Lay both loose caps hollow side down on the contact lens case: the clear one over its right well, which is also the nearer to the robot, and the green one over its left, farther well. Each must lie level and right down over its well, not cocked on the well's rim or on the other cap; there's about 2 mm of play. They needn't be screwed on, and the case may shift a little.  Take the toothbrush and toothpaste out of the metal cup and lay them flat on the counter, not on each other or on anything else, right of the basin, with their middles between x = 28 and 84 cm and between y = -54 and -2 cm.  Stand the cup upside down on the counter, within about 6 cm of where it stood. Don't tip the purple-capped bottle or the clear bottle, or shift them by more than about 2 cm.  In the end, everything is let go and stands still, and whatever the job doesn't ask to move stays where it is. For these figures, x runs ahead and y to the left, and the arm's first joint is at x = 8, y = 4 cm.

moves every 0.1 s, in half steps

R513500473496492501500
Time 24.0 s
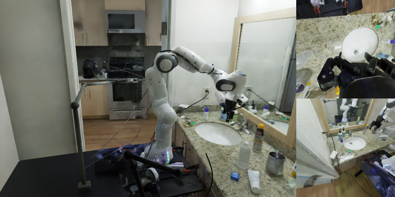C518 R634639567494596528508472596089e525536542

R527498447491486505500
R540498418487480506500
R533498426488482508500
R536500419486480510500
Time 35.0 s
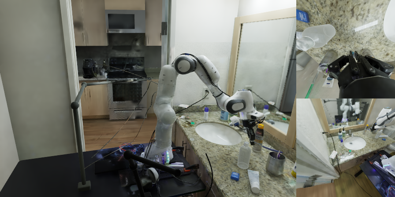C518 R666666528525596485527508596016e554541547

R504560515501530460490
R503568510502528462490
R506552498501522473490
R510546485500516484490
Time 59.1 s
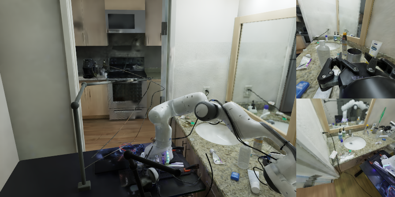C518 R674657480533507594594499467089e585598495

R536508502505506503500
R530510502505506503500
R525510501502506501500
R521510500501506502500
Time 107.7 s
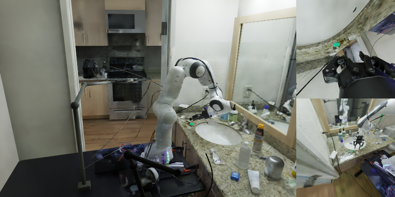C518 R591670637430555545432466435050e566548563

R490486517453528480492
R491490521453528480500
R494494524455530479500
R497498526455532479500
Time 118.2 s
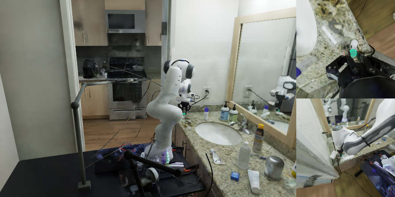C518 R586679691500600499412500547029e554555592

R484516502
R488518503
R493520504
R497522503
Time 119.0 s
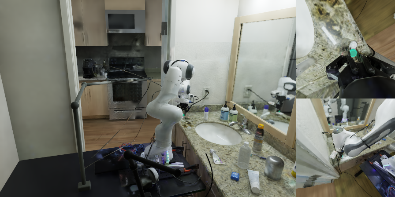C518 R584682690500600499412501547029e554556593

R500512506
R500510506
R500510506
R499510504
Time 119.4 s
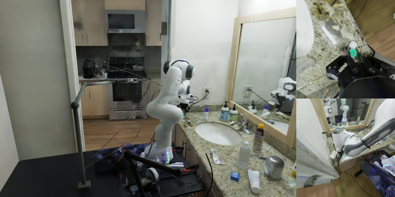C518 R584683691500600499412500547029e554556593

R499508504
R501504502
hold
hold
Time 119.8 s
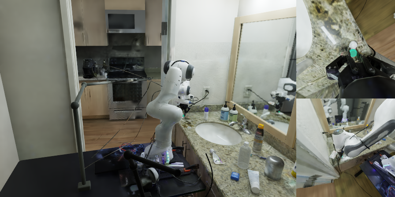C518 R584684691500600499412500547029e554556594

hold
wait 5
R500498500500500500514
R500500500500500500511
R498504501500500500511
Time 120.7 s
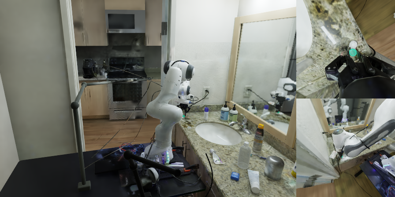C518 R584684691500600500412500547038e554556594

R498506501
R494508502
R492510502
R491510505
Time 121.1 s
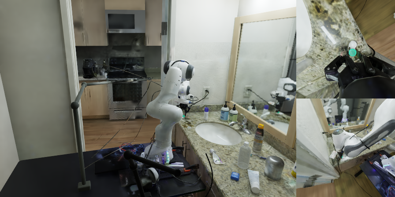C518 R584684691500600500412500547040e554556594

R489510505
R491510505
R493510504
R495508504
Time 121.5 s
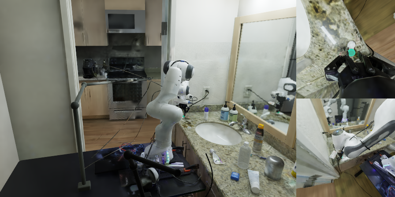C518 R582684692500600499412500547040e554557594

R497506503
R499498502
R499490502
R501476502
R502462499
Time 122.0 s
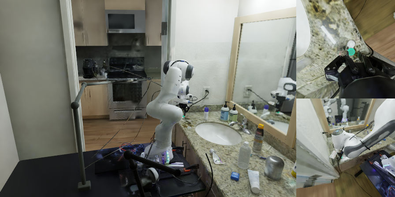C518 R583683693500600500412500547040e554556594

R511448503
R521438507
R518450503
R510468497
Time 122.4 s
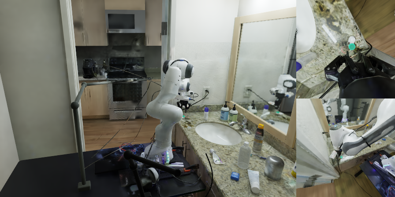C518 R586676695502600501412502548040e553555593

R500486492497498505500
R495496489498498507500
R495498489498496507500
R495498489498496507500
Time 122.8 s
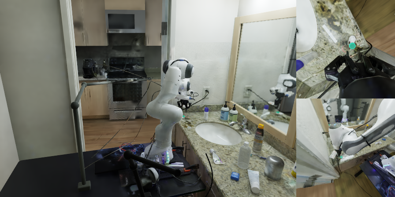C518 R586675695502600501412502548040e553555593

R493498491498498507500
R494498493
R493496498
R494496500
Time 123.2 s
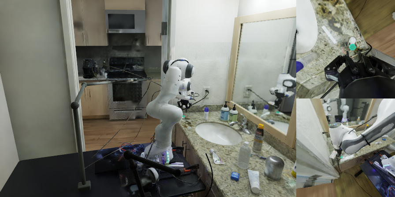C518 R586675694500600500412500547040e553555592

R494496502
hold
hold
hold
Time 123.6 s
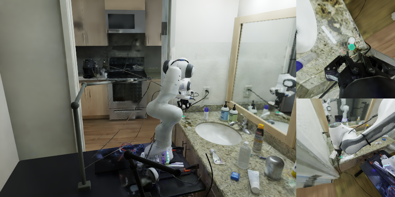C518 R585674694499600500412500547040e553554592

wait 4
R502504470
R502506441
R503508420
R503506406
R501504398
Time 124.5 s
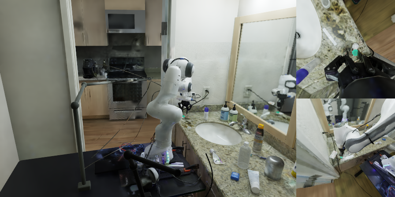C518 R586676684498600498412500547040e552551588

R500502402505498496500
R499500401505498496506
R499500399505498496506
R498500405505498496505
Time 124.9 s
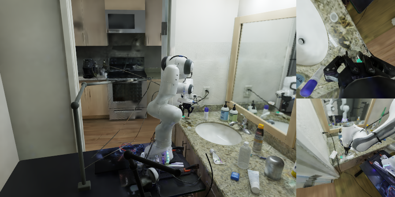C518 R587677670498600497412499547046e549546580

R500500402505498496500
R501500400505498496500
R503500406507498496500
R505500405507498494500
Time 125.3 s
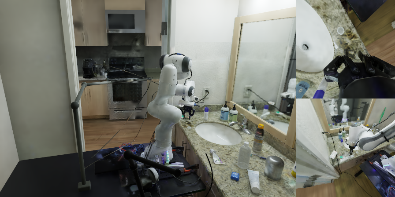C518 R587678656497600497412499547046e544542573

R505498407507498494500
R504498412507498494500
R505494436507500494500
R506494446507500494500
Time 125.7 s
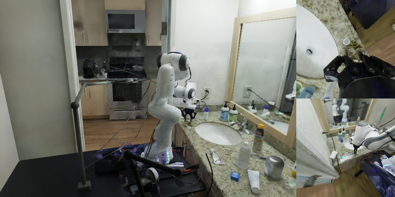C518 R587679644498600497412499547046e540540567

R505494457505498495500
R506494461505498496500
R507494467507498496500
R509494473507498496500
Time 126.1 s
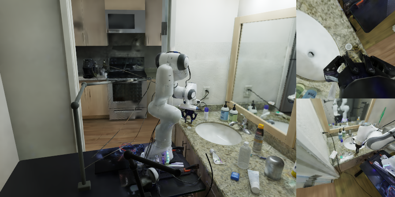C518 R587680638497600497412499547046e538539564

R510494476507500494500
R509494479507500494500
R507494481507498494500
R508494483505498495500
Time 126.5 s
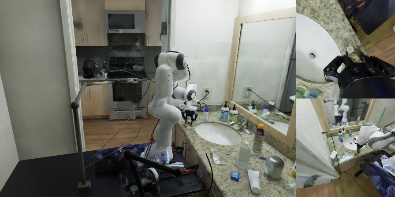C518 R587680634498600497412499547046e536538563

R509494487505498495500
R510494493505498496500
R510492497507498496500
R511492501507500496500
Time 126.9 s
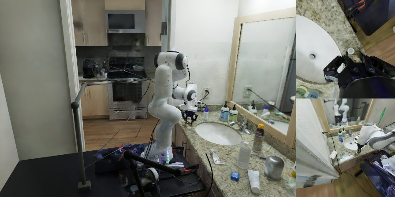C518 R586680633497600497411499546046e535538562

R509492504507500494500
R509494504505500495500
R509494504505498495500
R507494502
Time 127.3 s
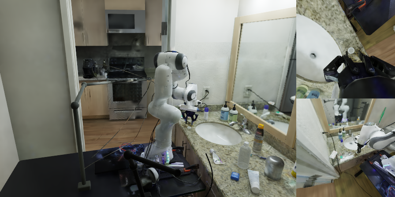C518 R587679633499600499411499547046e535538561

R504496501
hold
hold
hold
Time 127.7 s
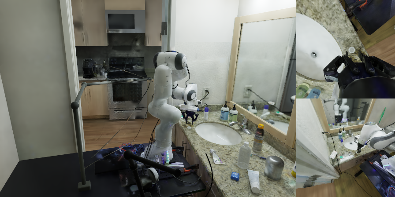C518 R588679633500600500411500546046e534538561

hold
hold
R500526500
R501550498
R501558498
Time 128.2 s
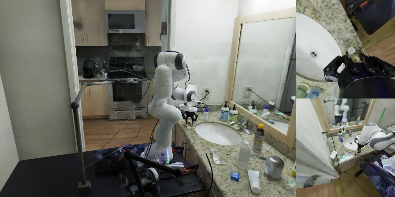C518 R587680633500600501411500546046e535538561

R501558498
R502542501
R505528505
R505516505
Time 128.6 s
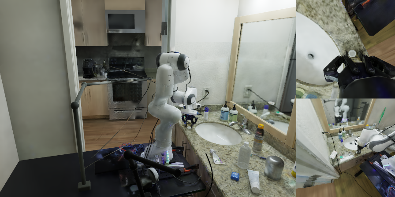C518 R587686632500600500410500545046e539539564

R506510507
R506506507
R506506507
R506506507
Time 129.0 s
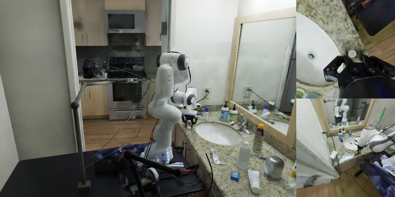C518 R587687632500600500411500545046e539539565

R505506505
R505506505
R505504503
R502500501500502500460
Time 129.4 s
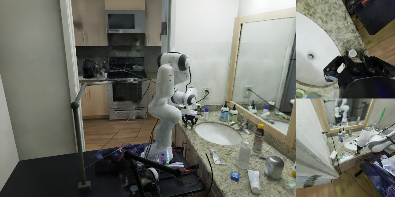C518 R587688633500600500411500546045e540539566

R502498499500502500460
R499498498500500500460
R499498498500500500468
R497498497500500500471
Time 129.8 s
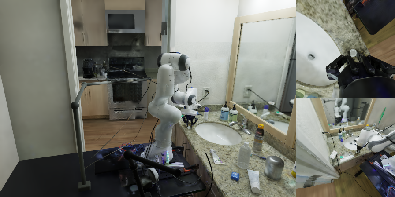C518 R588688633500600500411500546029e541540566

R498498499500500500471
R498498499500500500471
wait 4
R497474503
R496452509
R496442537
R490438561
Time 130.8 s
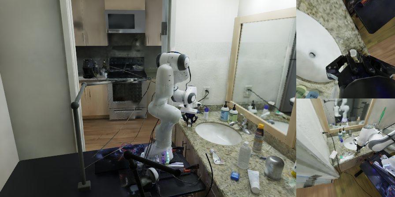C518 R588683635501600500411501546029e539539565

R487444578
R483456590
R483464596
R482472600
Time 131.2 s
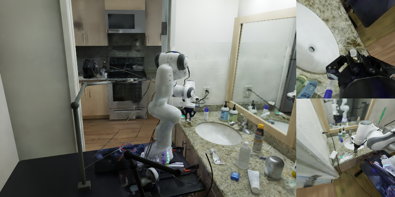C518 R587675647502600501411501546029e537539565

R487488574
R490494575497500505490
R491496579495500505490
R491492594495500504490
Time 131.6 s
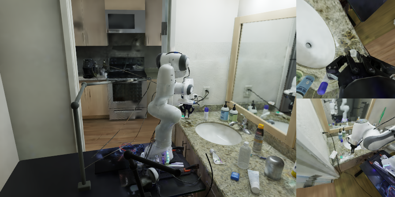C518 R586672658501600502411500546029e540540569

R490494575495500504490
R490498582
R490502582
R491502586
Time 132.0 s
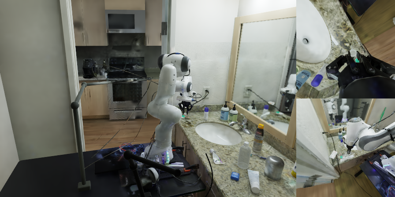C518 R585669669501600502411501546029e543542574

R490506569
R491522557
R493536541
R495544533
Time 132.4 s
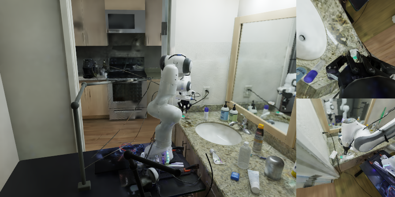C518 R584671677501600501411500546029e547545579

R495544528
R495538528
R497534526
R496530524
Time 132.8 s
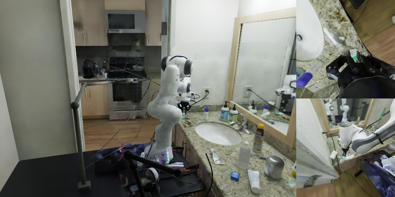C518 R583675679500600500411500546029e549548583

R498528523
R498528521
R500526521
R500524516
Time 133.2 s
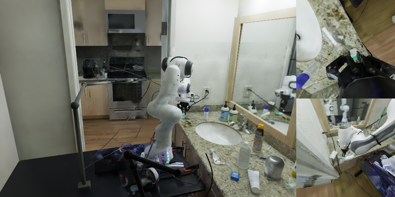C518 R583676681500600500411500546029e550549584

R502520514
R501516512
R501514510
R500514508
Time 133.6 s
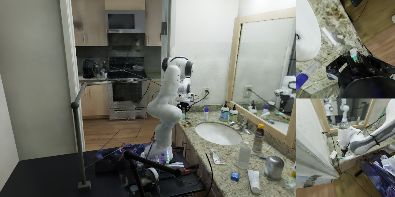C518 R583677681499600500411500546029e551550585

R500514508
R500514508
R500510506
R501506504
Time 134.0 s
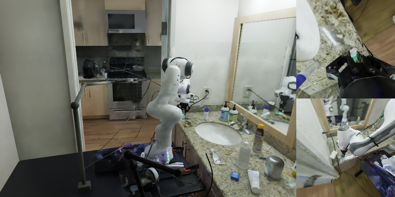C518 R583679682500600499411500546029e551550586

hold
hold
hold
hold
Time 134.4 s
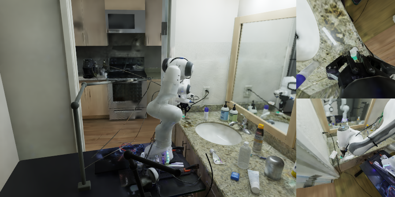C518 R583679683500600499411500546029e551551587

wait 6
R492504502
R488510503
R485514506
R484516509
R486520508
R490524507
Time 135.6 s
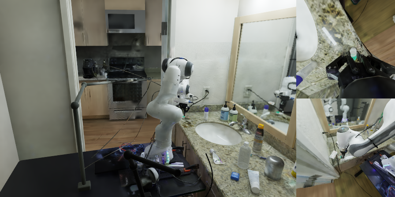C518 R581680683500600499411500546029e551551588

R493524506
R497524505
R497520503
R499514502
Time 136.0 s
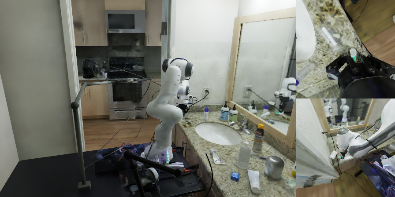C518 R581682684500600499411500546029e552552589

R499510502
R499508502
R499506502
R499506502
R501506502
R501506502
